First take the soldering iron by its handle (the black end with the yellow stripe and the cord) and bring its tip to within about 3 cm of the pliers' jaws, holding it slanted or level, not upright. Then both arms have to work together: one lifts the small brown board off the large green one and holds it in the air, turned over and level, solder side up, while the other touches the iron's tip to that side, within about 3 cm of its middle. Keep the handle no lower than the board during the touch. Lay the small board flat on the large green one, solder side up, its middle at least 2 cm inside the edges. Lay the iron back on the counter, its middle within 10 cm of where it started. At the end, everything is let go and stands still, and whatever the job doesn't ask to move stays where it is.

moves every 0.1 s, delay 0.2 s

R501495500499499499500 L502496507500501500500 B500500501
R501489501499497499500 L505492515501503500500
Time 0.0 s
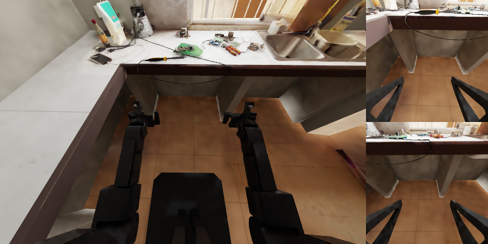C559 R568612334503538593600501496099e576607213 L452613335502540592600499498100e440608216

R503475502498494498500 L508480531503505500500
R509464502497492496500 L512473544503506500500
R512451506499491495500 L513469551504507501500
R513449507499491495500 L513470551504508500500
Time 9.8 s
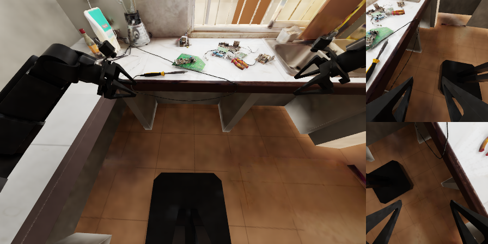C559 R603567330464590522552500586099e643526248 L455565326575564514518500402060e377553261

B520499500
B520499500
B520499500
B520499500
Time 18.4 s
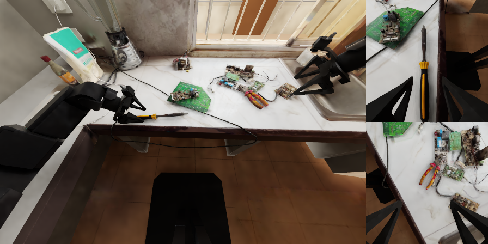C559 R604567329463591522551500586099e644526248 L457591313570571503506499400060e382563252

L500500504
L500500504
L500500504
L500500503
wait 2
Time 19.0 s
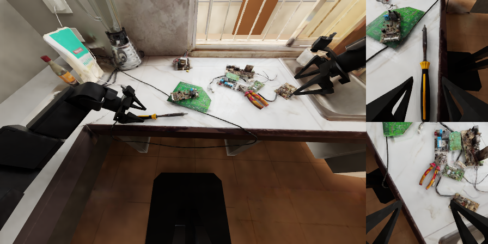C559 R604567329463591522551500586099e644526248 L457592314570571504506499400060e382564252

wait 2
L500503501
L499506502
L500506501
L499508500500499499500
L499509500
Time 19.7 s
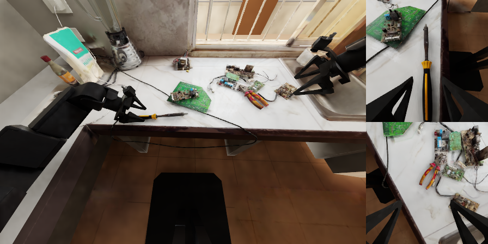C559 R604567329463591522551500586099e644526248 L457593315570571505506500400060e383565252

L500508499
L500507500
L500507500
L500508500499499500500
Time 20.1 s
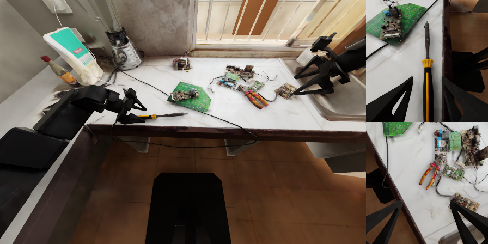C559 R604567329463591522551500586099e644526248 L457595316571571506507501400060e384567252

L500508499
L500508499
L500508499
L500508499
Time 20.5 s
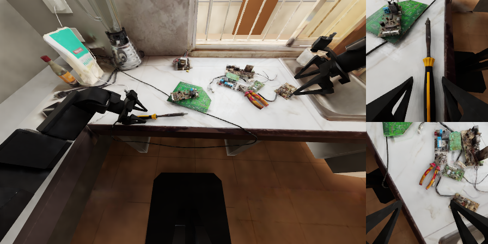C559 R604567329463591522551500586099e644526248 L457598316570571506508501400060e385568251

L500508498
L500508498
L500509498
L500500500500500500500
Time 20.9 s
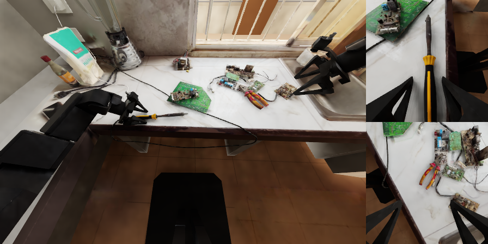C559 R604567329463591522551500586099e644526248 L457599316571570507507502400060e386570251

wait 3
L500499500
L500497500
L499498500500500500460
L498499499500500501460
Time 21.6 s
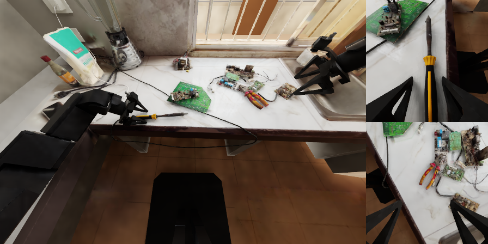C559 R604567329463591522551500586099e644526248 L457599317571570507508502400053e386570251

L499499499500500500460
L499498499500501500475
L500498499500501500479
L499499500500500501479
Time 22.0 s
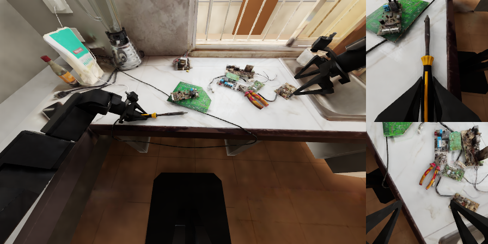C559 R604567329463591522551500586099e644526248 L457599317571570507508502400022e386570251

L499499499500500500479
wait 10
L500494500
L500488500
L501478501
L503466503502500502490
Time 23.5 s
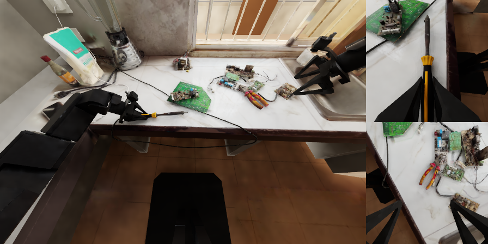C559 R604567329463591522551500586099e644526248 L457599316572569506509500400022e386569252

L513457508503500504490
L522456508502500505490
L537459511502500507490
L545463513501499507490
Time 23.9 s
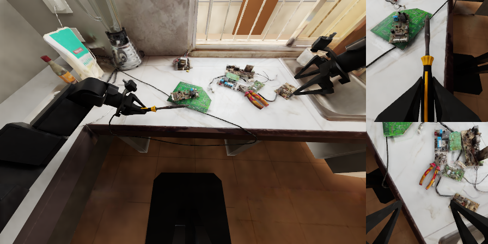C559 R604567329463591522551500586099e644526248 L461586319568573508513499401022e385563258

L550470511501501504490e518484546
L547477508501502504490e517481542
L536482509501501507490
L526487507502501503490
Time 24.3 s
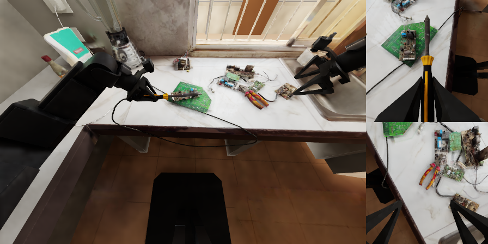C559 R604567329463591522551500586099e644526248 L475576325559580509518498402022e390558272

L531488506502501502490e515484527
L531492508500498505490e517478531
L536486512502500507490
L530488508502501503490
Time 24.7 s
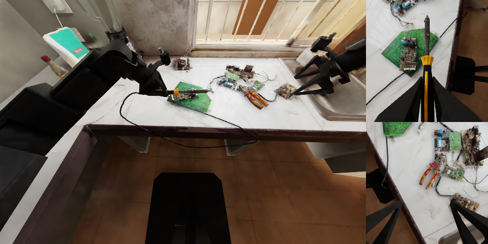C559 R604567329463591522551500586099e644526248 L485574328554584509521496402022e396553282

L529492509501500503490e520480526
L528495513499497506490e523473529
L533489518501497507490
L530490512501499503490
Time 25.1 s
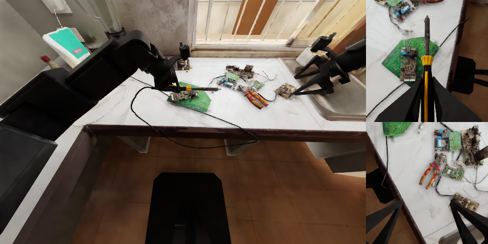C559 R604567329463591522551500586099e644526248 L496571331548587509523497403022e404547293

L528494510500499504490e525477522
L528495514499497506490e528468524
L534488518501498507490
L530489511501499503490
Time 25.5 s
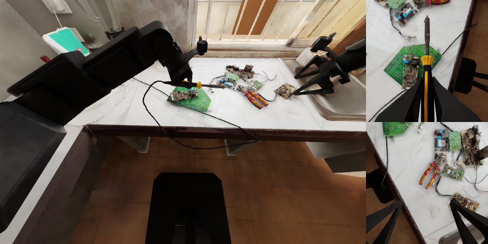C559 R604567329463591522551500586099e644526248 L507570335542590510527498404022e415540302

L528495511500498504490e529475516
L528498514499497506490e533468517
L533492519501497507490
L537495515500498503490
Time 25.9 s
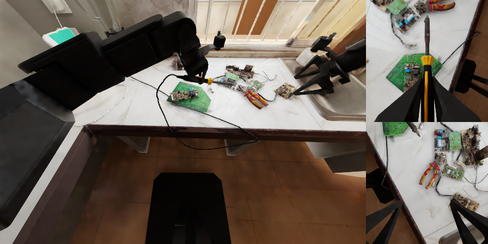C559 R604567329463591522551500586099e644526248 L518568339535593509530498405022e427531309

L530504512500498503490e536481510
L521508513500497504490e529479507
L511501511502499504490
L512500509
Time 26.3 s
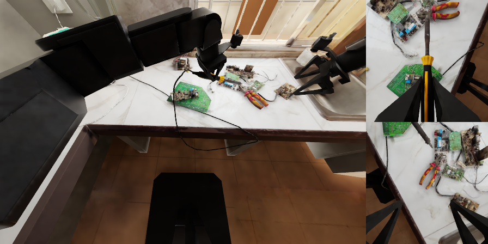C559 R604567329463591522551500586099e644526248 L530570343530595509532499405022e440525313

L511504506
L511506505e514488502
L510506503e513486502
L505503505501500503490
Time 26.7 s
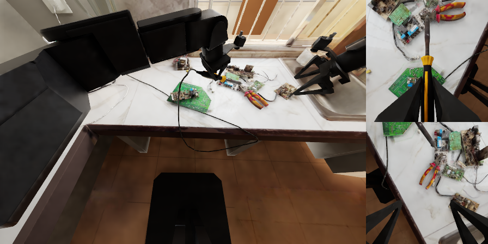C559 R604567329463591522551500586099e644526248 L535571344533594509533498405022e444522314

L506498506
L508499504
L508500503
L508501503e509492501
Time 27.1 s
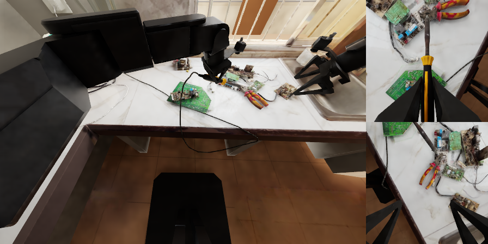C559 R604567329463591522551500586099e644526248 L535574345530595509533499406022e447520315

L506501502e507492501
L502498502
L503495503
L503494503
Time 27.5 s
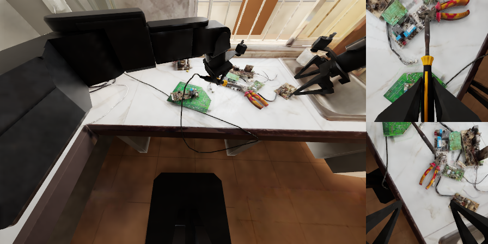C559 R604567329463591522551500586099e644526248 L537576345530595509533498406022e449519315

L503494503
L503494503
L503495502
L502498501
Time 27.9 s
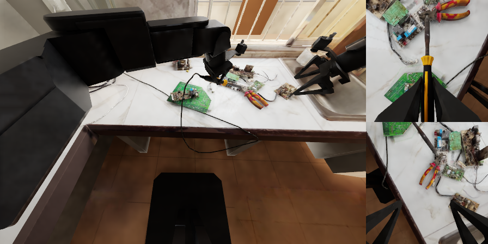C559 R604567329463591522551500586099e644526248 L537575346530595509533499406022e449519315

hold
hold
hold
hold
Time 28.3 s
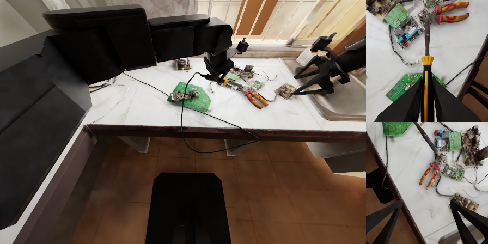C559 R604567329463591522551500586099e644526248 L537574346530595510533499406022e449518315

L496495500
L491491499
L480482499
L472476498
Re500491501 L476480501
R495501501499499499500e499491504 L477479500
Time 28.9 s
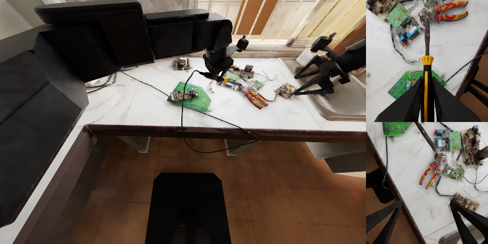C559 R604567329463591522551500586099e644525248 L533570346529595510533500405022e446515314

R495499501499499497500 L474479495e473481493
R491499502500498498500 L468475496e468477491
R478501502500495497500 L461478502
R469501504500494495500 L461487497
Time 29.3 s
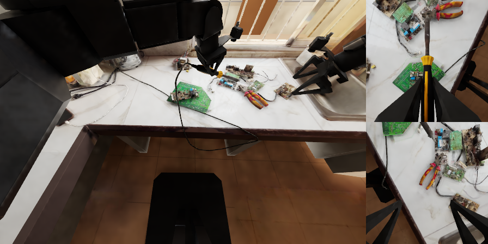C559 R603567330465592520550500587099e644524250 L525560346531595510533500406022e437510312

R460501505500492496500 L464494493
R455502505500490496500e490495526 L463495495
R456502505500491494500e489492528 L462496495500499500490e467489485
R456500505500491493500 L460497495e467488483
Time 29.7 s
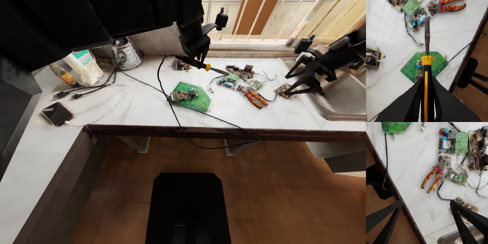C559 R592569331473595516545498590099e641525257 L510556346531595510533500406022e424505308

R464502503500492497500 L470498497
R464504502499492496500 L472501496
R464502504499493494500e484488529 L468503494
R452500506500490495500e479484536 L459502495
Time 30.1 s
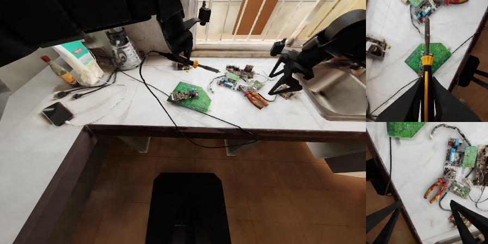C559 R583569333479597513539496592099e637523265 L501555346530595512533501406022e416502304

R467499503500492495500 L469502496
R467503502500492495500 L471502495e479494485
R465505502499493494500 L468501493e478493483
R453502504499490494500e471483536 L459500496500498500490
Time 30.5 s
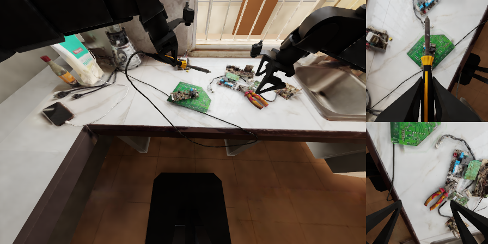C559 R571570335485598510531495595099e631519276 L490555345531594511533500406022e407502299

R465499503500492496500e477477527 L470501497499497499490
R470498503500493495500 L472501495
R466502503499494494500 L468501493
R455505503498491493500 L459500495
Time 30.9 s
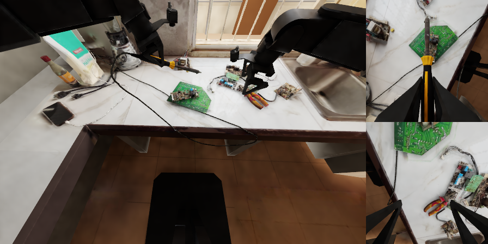C559 R559570337492599509522493597099e622516286 L478554345531594511534500406022e400501293

R466502504499493496500e470478524 L470500497
R472500507500495496500e470472521 L471500498
R474499509501495492500 L467500496e484495481
R460503507499494493500 L458499497500497500490e480495477
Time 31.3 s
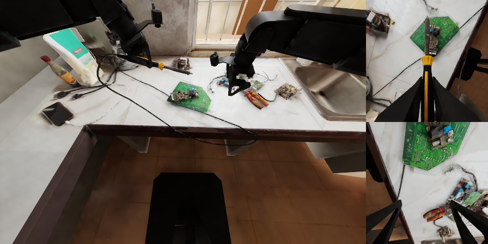C559 R546572337499600506512494599099e611512296 L468554343531595510532500405022e394501287

R469505503498495495500e464483520 L467499500500496501490
R472503505499495495500e462477517 L469501500499496500490
R473499510501495492500 L465500498
R460500509500494493500 L456500499500496499490
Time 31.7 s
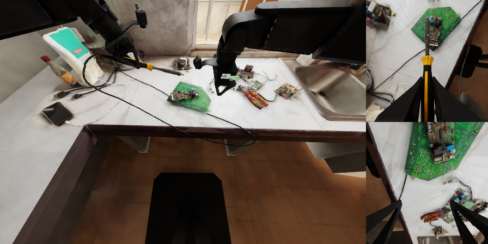C559 R535573338506600504504496600099e598507303 L457554342530595510532500405022e389500282

R470503504499495496500 L467499500500496499490
R474505506500496496500e459481509 L467500500500496500490
R472507507499496494500e451478509 L464500498
R468504511501494491500 L454499499500496500490
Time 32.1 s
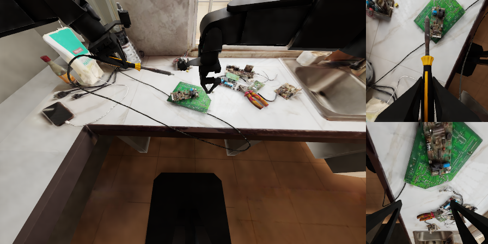C559 R522575339511599502498498600099e583503309 L446554342531594511533500405022e384501276

R463507508501495494500 L453499500500496500490
R470513507500497495500e451495504 L453499499500496500490e490496482
R472516506499497496500e450495502 L454499498499496500490e491496483
R473517508501496493492 L456499498499496500490
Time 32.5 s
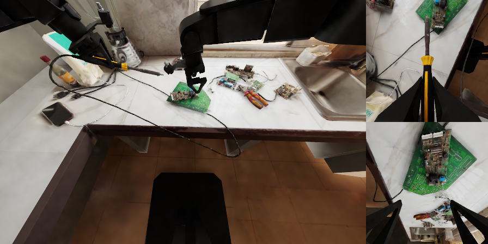C559 R510577342519598503490499600099e565499311 L432554342531595511532500405022e381501271

R472512510502498496492 L462502499499495499490
R476515507501499497500 L467501498500496499490
R487514502 L478501497500497499490
R489514501499499498500e478506499 L484502497499497500490
